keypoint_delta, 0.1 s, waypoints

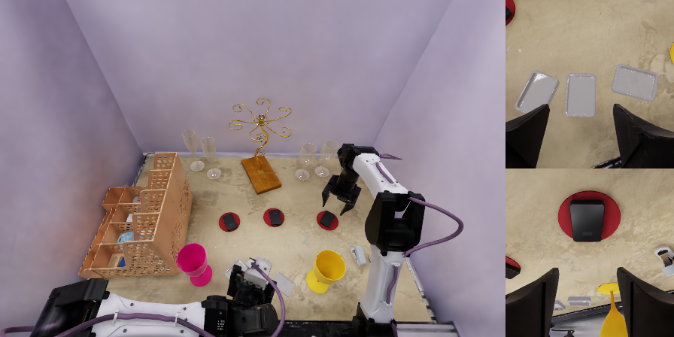R 311 720 451, 0 100 -2, 82 -1 -57, 63. L 8 716 188, 30 51 81, 94 2 -35, 70. Camera 814, 0 74 67, 100 0 0

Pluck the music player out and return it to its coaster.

done
